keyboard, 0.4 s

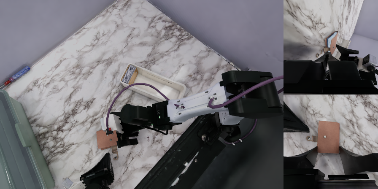R -88 719 70, -75 61 -26, -28 6 96, 74. L -135 706 -21, -26 58 78, -18 -82 55, 0. Camera 752, 0 95 31, 100 0 0

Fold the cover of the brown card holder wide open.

R> a2 r4 w4 k8 l2 x4 L> a6 f4 w11 e1
